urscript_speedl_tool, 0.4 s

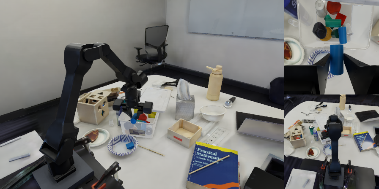R -52 489 752, 5 97 24, 98 1 -21, 25. Camera 646, -1 44 90, 100 3 0

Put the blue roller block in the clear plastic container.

speedl(in_tool([-0.002, 0.003, 0.003, 0.03, 0.00, -0.03]), a=5)
rq_move(215)
